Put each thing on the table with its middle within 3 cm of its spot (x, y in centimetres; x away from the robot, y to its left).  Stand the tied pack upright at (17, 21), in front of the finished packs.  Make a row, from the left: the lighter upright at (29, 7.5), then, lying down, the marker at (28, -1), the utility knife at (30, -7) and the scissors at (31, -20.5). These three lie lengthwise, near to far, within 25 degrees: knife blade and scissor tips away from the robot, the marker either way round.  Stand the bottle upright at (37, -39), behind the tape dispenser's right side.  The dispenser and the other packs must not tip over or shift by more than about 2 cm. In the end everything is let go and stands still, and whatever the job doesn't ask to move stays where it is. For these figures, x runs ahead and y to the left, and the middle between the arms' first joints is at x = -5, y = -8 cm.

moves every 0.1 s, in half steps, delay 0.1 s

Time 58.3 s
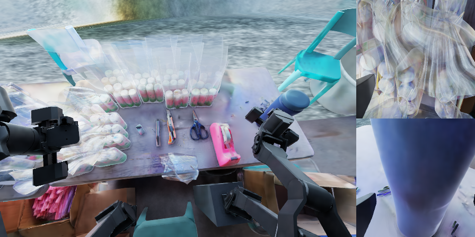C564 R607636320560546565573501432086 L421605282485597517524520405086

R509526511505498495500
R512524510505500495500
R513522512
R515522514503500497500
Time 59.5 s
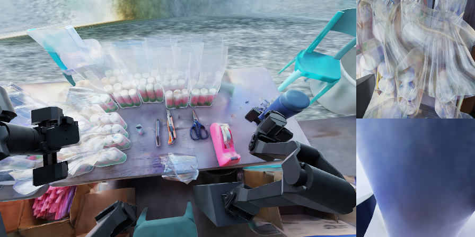C564 R614647327562541567574501432086 L421605282485597517524520405086

R507504506
R503502505500500500474
R501502502500500500474
R502500501500500500484
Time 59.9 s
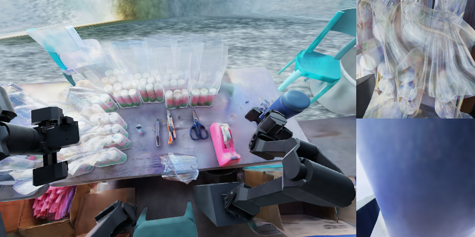C564 R615647328561541568574501433076 L421605282485597517524520405086

R502500501500500500485
R500500500500500500485
R500500500500500500485
R500492500
R500484500
R500478500
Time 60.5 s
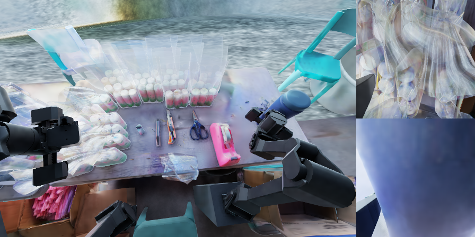C564 R615647328561542567574501433075 L421605282485597517524520405086

R501474502
R501470502
R501470502
R501478504
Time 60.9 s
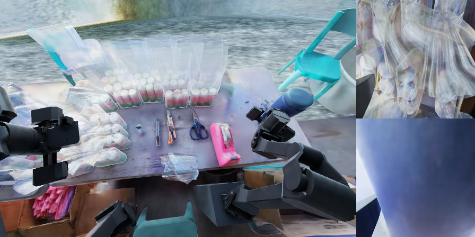C564 R615644328561543567574500433075 L421605282485597517524520405086

R501488502
R501492502
R501492502
R501492502
R499492502
R499496502
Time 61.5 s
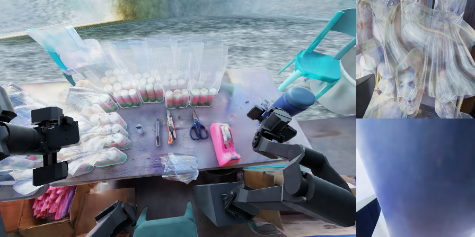C564 R615643328561542567574501433075 L421605282485597517524520405086

R501496502
hold
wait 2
R490500506500496500490
R478498511500490500490
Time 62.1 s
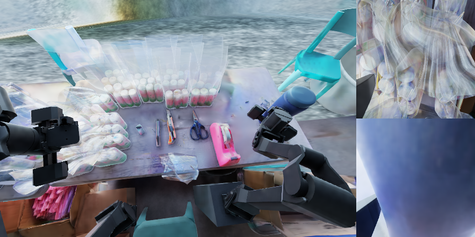C564 R615642328561542568574501433075 L421605282485597517524520405086

R473500515500488500490
R471502515498488499490
R473500513500488500490
R473502513500488500490
